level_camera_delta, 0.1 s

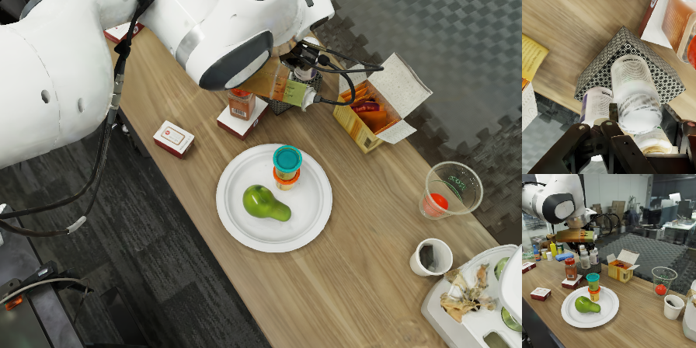R 37 694 507, 11 94 33, -95 0 32, 40. Camera 833, 0 93 38, 100 0 0

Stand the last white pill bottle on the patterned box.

R500500500500500500467
